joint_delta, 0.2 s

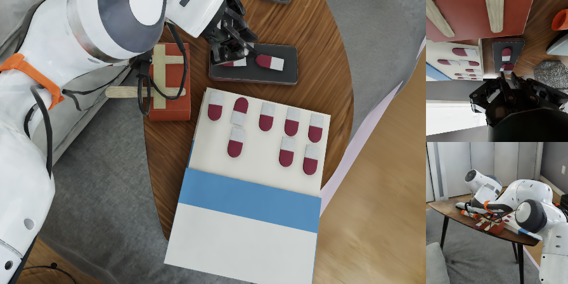R joints 117 -46 -132 -76 -75 115 88, 638 -522 40, 5 -63 -77, 100 6 2, 24. Camera 299 -480 629, 27 0 -96, 10 -99 3

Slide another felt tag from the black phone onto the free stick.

R438598554382549500505476
